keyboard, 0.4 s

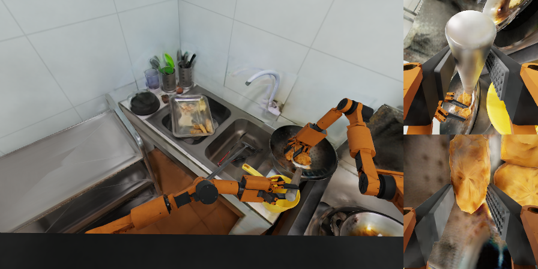R 460 778 507, -22 98 -1, 92 20 -33, 36. L 335 633 255, 97 22 4, -18 85 -50, 31. Base. Camera 858, 3 79 62, 100 -4 0

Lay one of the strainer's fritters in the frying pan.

R> a2 r19 s4 x3 L> x6
